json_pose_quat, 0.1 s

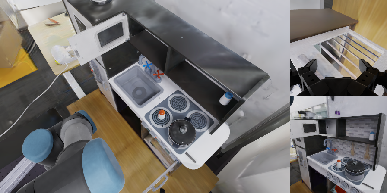R 232 -434 356, 60 42 -68, -70 -12 -70, 85. Camera 176 -404 1313, 35 38 -85, 74 -68 0
{"arm": {"position": [0.232, -0.434, 0.356], "rotation": [0.379, -0.738, 0.543, -0.129], "gripper": 0.085}}

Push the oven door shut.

{"arm": {"position": [0.227, -0.397, 0.356], "rotation": [0.378, -0.738, 0.543, -0.129]}}
